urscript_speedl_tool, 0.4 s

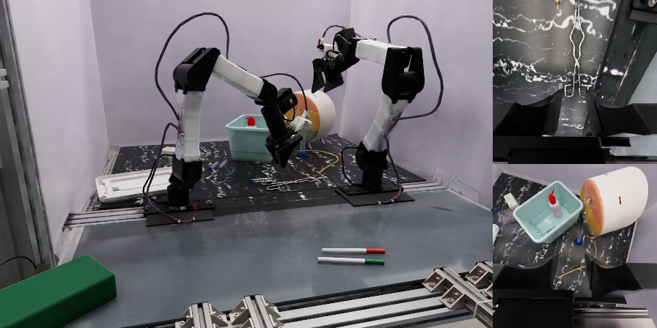R 279 157 1415, -48 49 73, 84 1 55, 58. L 119 372 1176, 42 89 16, 35 1 -94, 48. Camera 456, 0 31 95, 100 0 0

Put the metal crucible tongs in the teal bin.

speedl(in_tool([0.000, 0.000, 0.000, 0.00, 0.00, 0.00]), a=5) # right
rq_move(90) # right
speedl(in_tool([-0.001, 0.001, 0.002, 0.00, -0.01, 0.00]), a=5) # left
rq_move(118) # left
